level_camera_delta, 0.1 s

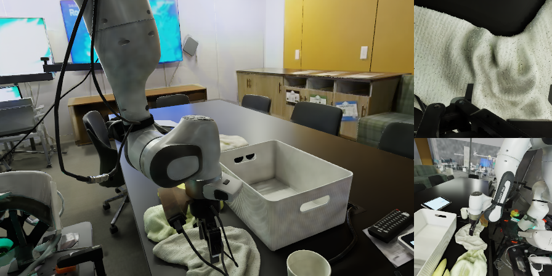R -26 474 555, 0 100 0, -30 0 96, 89. Camera 520, -2 30 95, 100 6 0

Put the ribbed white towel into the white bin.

R502509501500500500500
